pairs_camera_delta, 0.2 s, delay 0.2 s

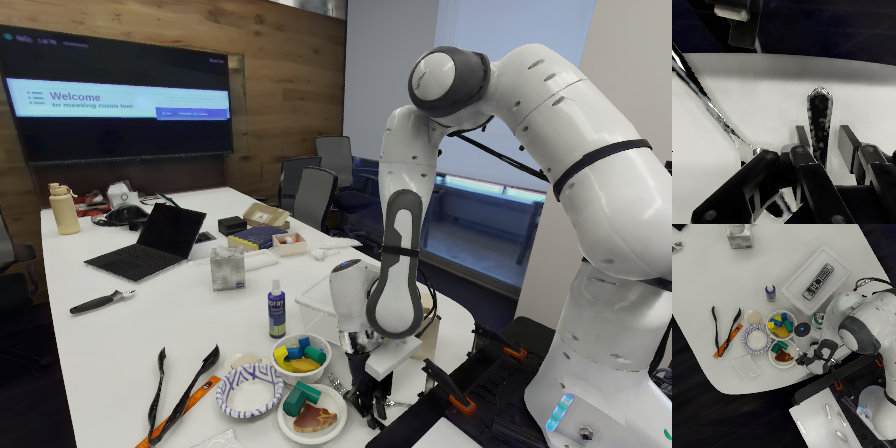R 88 421 707, 20 98 7, -74 20 -64, 29. Camera 641, 3 -94 -33

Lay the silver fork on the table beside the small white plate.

position x=+0 y=+1 z=+1 rotation rx=+0.1 ry=-0.5 rz=-0.2 grip=-29
